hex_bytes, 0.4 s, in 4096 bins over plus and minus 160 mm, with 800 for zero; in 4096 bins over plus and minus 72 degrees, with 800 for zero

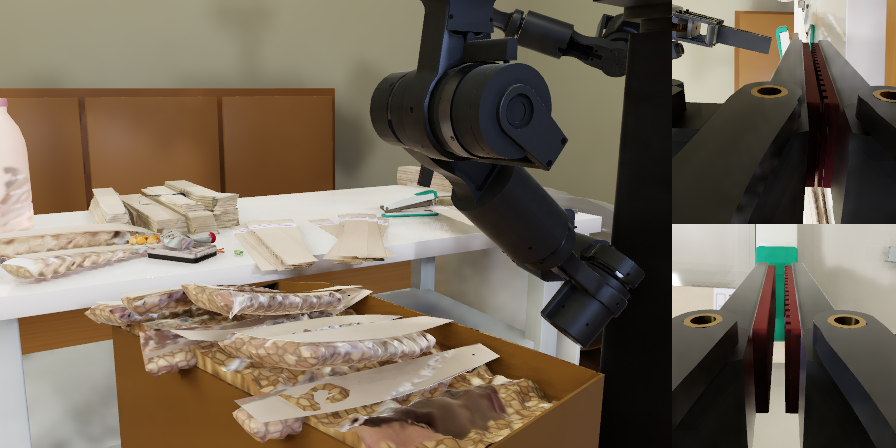R 186 180 1335, -21 98 -3, -17 0 99, 4. L 266 214 1031, -11 8 99, 1 100 -8, 1. Camera 257, 0 20 98, 100 0 0

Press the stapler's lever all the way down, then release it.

7FC80281880D7FE804FFF8018008DF800800800FFF
